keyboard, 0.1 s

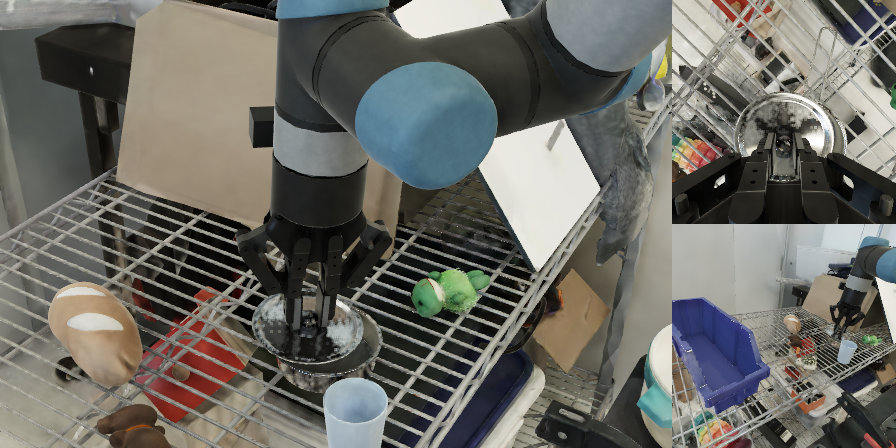R -23 497 618, -7 100 2, 97 7 22, 16. Camera 558, 0 55 83, 100 0 0

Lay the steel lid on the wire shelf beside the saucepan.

> r5 x16
